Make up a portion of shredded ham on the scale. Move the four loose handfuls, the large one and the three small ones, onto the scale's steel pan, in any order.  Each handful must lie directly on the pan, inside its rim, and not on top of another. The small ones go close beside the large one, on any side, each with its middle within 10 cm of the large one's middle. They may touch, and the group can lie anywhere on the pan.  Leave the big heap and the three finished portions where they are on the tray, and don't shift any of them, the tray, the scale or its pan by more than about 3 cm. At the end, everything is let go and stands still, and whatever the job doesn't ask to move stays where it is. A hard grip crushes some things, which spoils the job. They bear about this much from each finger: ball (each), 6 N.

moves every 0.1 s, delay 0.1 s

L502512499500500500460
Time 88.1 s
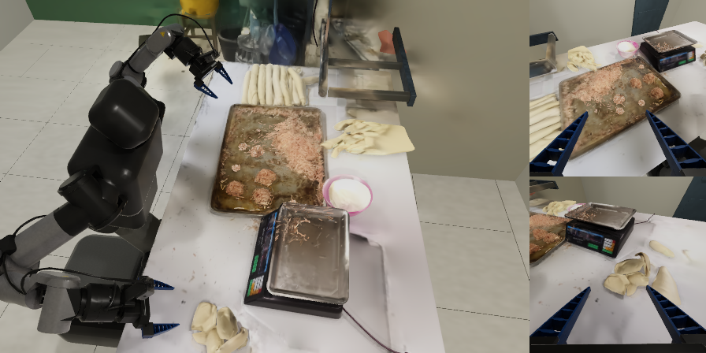C548 R441750356578559522529499404101e331726369 L461722560572558461452501412101e362720580

L504523497500500501460
L505538495500500502460e486503492
L506547494500501502476e485503490
L504558494500501504488
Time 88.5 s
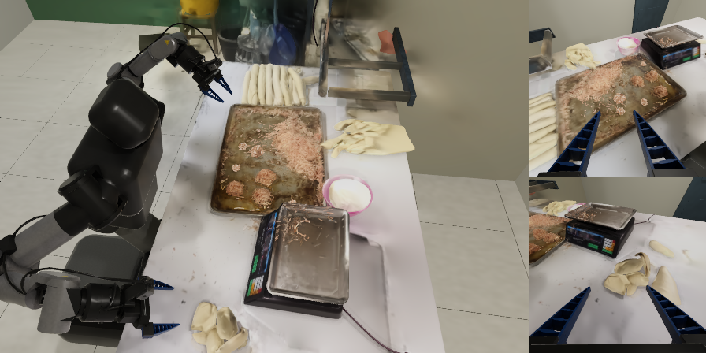C548 R441750356578559522529499404101e331726369 L463732559571558461452501413052e359722578

L506561492501501503500
L507561490501501503500
L507560490500501503500
L508554490500501503500
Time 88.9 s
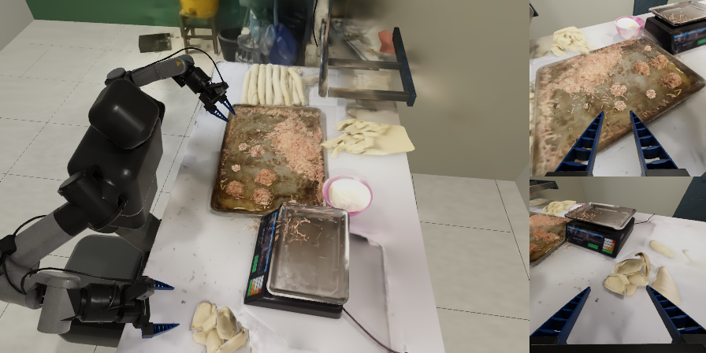C548 R441750356578559522529499404101e331726369 L466757556569562462451501413045e357727575

L508549491
L507537492500501502500
L506528494
L505513496
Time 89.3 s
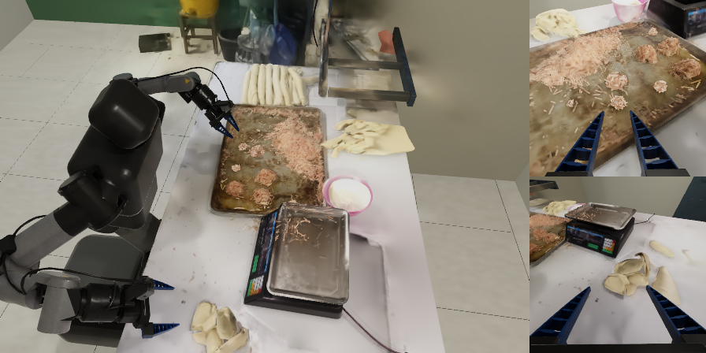C548 R441750356578559522529499404101e331726369 L469775554566564462450500413045e359732574

L502505498
L501500500
hold
hold
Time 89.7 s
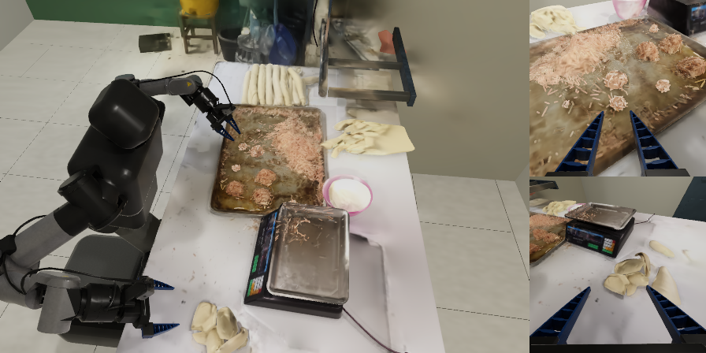C548 R441750356578559522529499404101e331726369 L470777553566565462450500413045e360733575

L506507496
L512514492
L514518489
L514518489
L510515492
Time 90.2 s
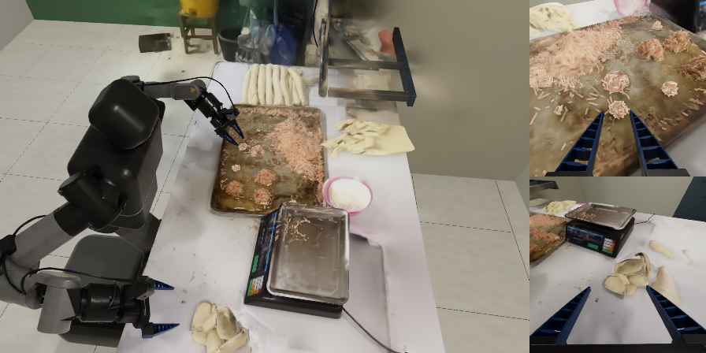C548 R441750356578559522529499404101e331726369 L474781551566565462450500413045e363735576

L505511496
L502507499
L501505499
L500502500
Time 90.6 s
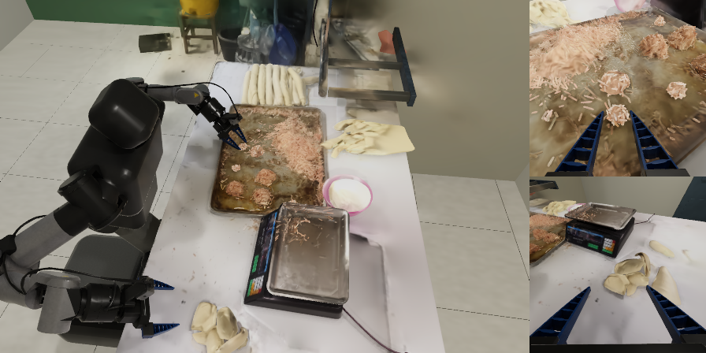C548 R441750356578559522529499404101e331726369 L477786549566565462450500414045e366737576

hold
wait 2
L500502500
L500503500
L500502500
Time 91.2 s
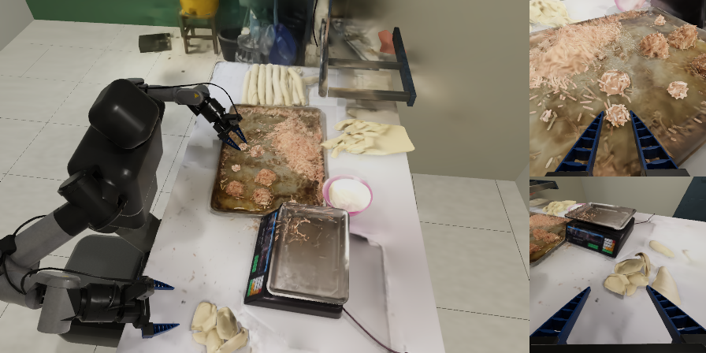C548 R441750356578559522529499404101e331726369 L477787549566564462450500414045e366738576

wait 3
L500502500
L500503500
L499503500
L499503500
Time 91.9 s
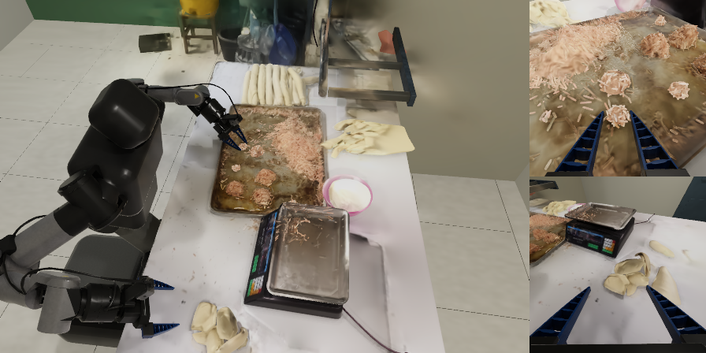C548 R441750356578559522529499404101e331726369 L477787549566564462450500413045e366738576

L499503500
L499503500
L498503500
L498503500
L498503500
L498503500
L498501500500499500485
L497499499500499500485
L498500500501500501491
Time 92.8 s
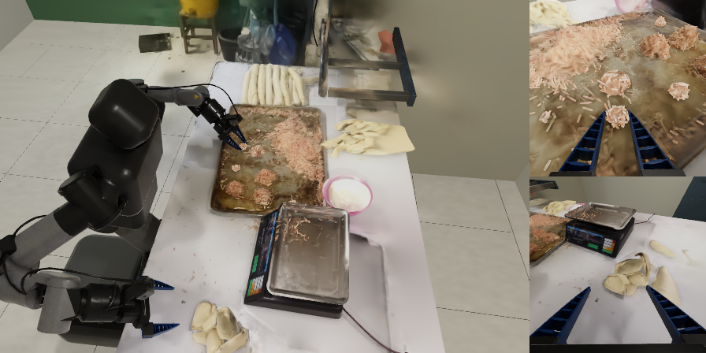C548 R441750356578559522529499404101e331726369 L477787548567564462450500413039e366739575

L499500501
L499498500
L499496500
L500486500
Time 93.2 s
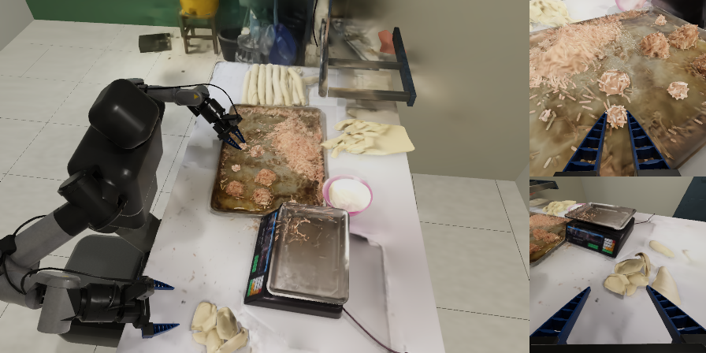C548 R441750356578559522529499404101e331726369 L477787548566564462450500413032e366738575

L500477500
L500471500
L500470500
L500477500
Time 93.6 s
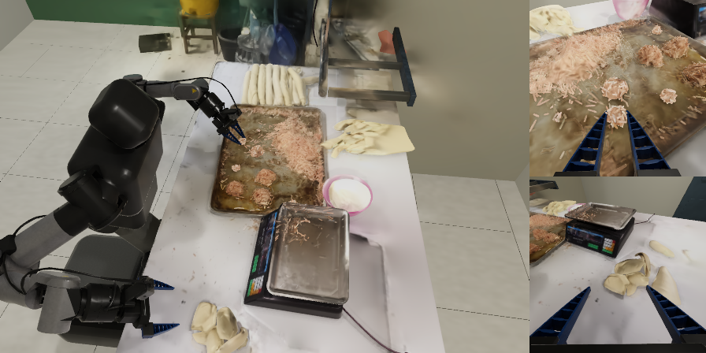C548 R441750356578559522529499404101e331726369 L477778548566565462451500413032e366734577

L500484500
L499492500
L500497500
hold
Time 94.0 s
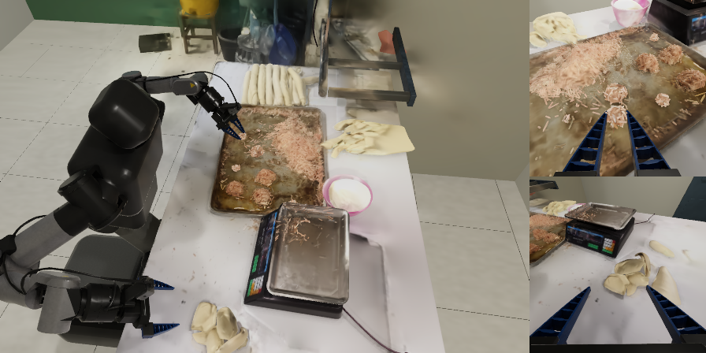C548 R441750356578559522529499404101e331726369 L477772548567564462450500413032e367732579

hold
L505493489
L510487480
L519480465
L524477457500503499500
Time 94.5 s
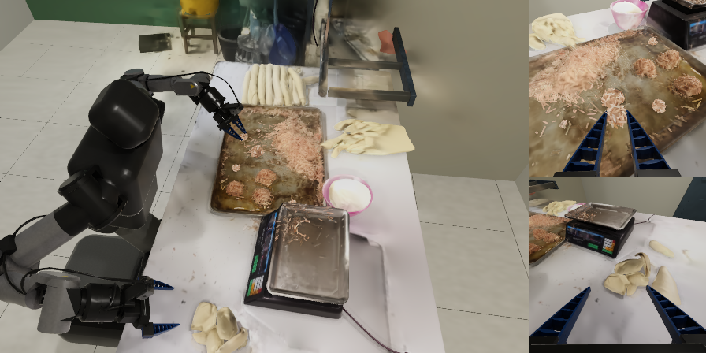C548 R441750356578559522529499404101e331726369 L480769543566565463452499412032e372730581

L528475448500505498500
L530476446501504499500
L530477443501504499500
L530478443501504499500
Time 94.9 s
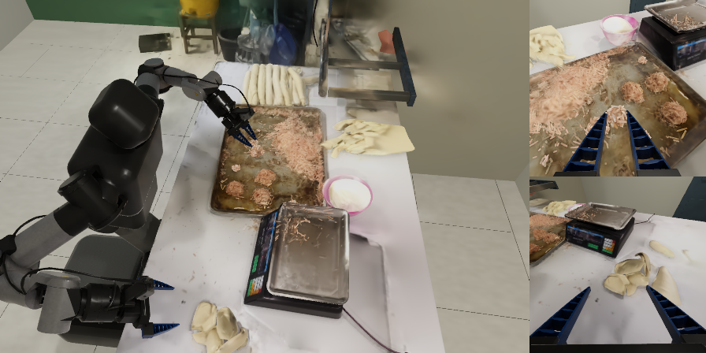C548 R441750356578559522529499404101e331726369 L490761526565565461450499414032e389723587

L530481444501504499500
L531481446502504498500
L533481442501504498500
L534479435500504499500e575533457
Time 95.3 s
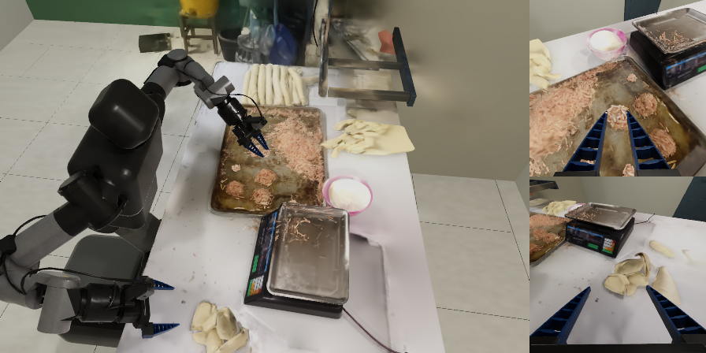C548 R441750356578559522529499404101e331726369 L503754504564565459447500415032e419713582

L533480433499505499500
L532482437499504498500
L531487441500503499500
L530489441500503500500
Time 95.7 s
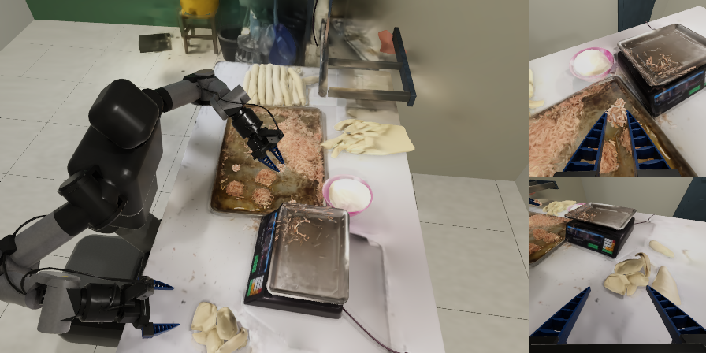C548 R441750356578559522529499404101e331726369 L516748482563564457443500418032e443722566

L531492442500503500500
L531495442500503500500
L531499441500503500500
L531501441500503499500
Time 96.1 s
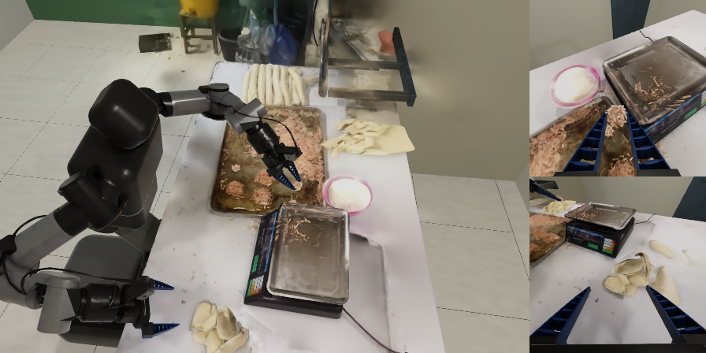C548 R441750356578559522529499404101e331726369 L530746456561565454440500420032e458722541

L530508443500503499500
L529514445500503500500
L523523456
L517528465
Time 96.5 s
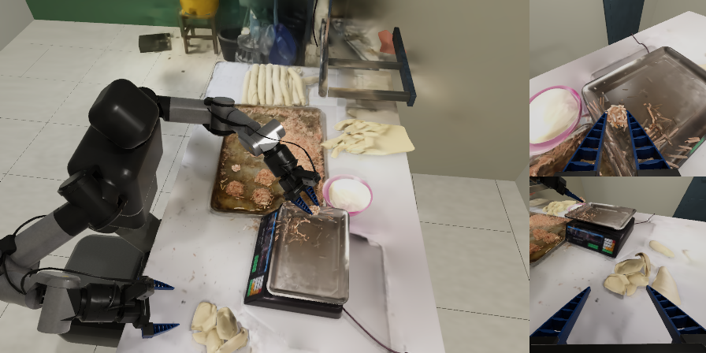C548 R441750356578559522529499404101e331726369 L543750434559564451436500423032e462720517

L511527481
L504522490
L502512497500501500507
L500507499500501500507
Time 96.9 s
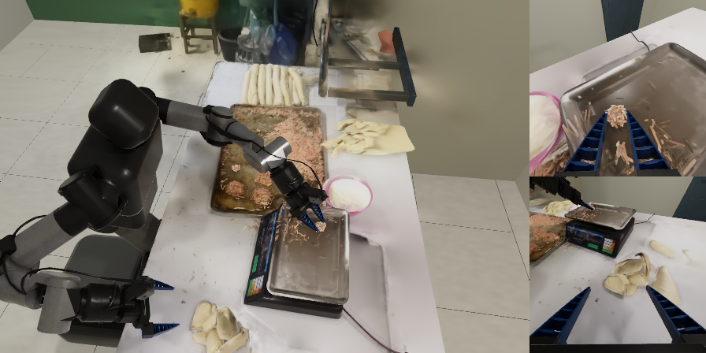C548 R441750356578559522529499404101e331726369 L547760426559564451436500423033e461721507

hold
hold
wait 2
L499488501
L499475502
